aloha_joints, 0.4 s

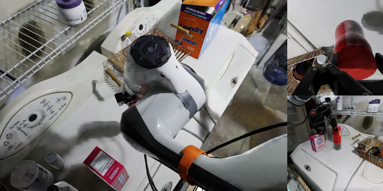R joints -12 -38 1 -147 -11 127 24, 414 -118 239, 28 -22 -93, 51 86 -5, 63. Camera 175 163 790, 34 -46 -82, -79 -61 1
[-0.215, -0.671, 0.011, -2.562, -0.193, 2.219, 0.420, 0.76]

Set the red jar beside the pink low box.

[-0.108, -0.802, 0.084, -2.846, -0.151, 2.395, 0.456, 0.28]
